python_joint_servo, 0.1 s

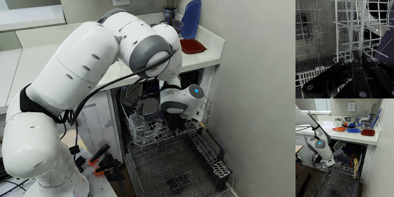R joints -11 47 15 -114 35 162 -18, 587 74 -239, 8 35 -93, 24 90 36, 5. Camera 50 -420 547, 45 63 -64, 81 -59 -1
arm.servo_j([-0.187, 0.820, 0.260, -1.987, 0.607, 2.825, -0.315])
arm.gripper.move(0.005)

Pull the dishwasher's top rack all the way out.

arm.servo_j([-0.275, 0.793, 0.244, -2.040, 0.605, 2.828, -0.392])
arm.gripper.move(0.000)
